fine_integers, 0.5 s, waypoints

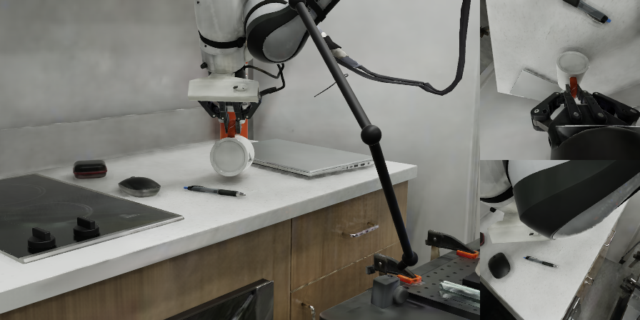R 575 129 119, 34 -44 -83, 81 59 1, 16. Camera -412 1067 316, 70 -68 -20, -70 -72 0
57517,12914,11861,11765,23124,-3348,1647

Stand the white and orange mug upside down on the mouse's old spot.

65844,22771,13418,17776,25659,-234,0
